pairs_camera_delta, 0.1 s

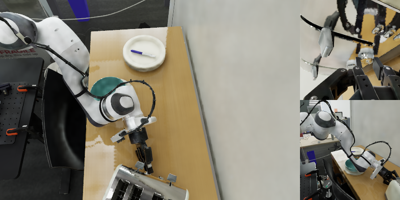R -6 276 842, 30 94 -17, -34 27 90, 27. Camera 930, 1 -46 -89

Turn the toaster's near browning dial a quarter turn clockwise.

position x=-2 y=+1 z=+0 rotation rx=+0.6 ry=-0.1 rz=+0.5 grip=+15
